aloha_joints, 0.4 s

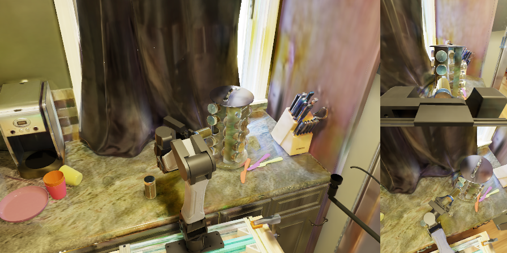R joints 9 83 34 58 69 -6, 350 -109 203, 49 -87 5, -87 -49 -2, 41. Camera -654 214 955, 80 -24 -55, -29 -96 0
[0.149, 1.457, 0.591, 1.006, 1.207, -0.106, 0.55]

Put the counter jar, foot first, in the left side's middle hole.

[0.139, 1.490, 0.599, 1.014, 1.174, -0.122, 0.00]
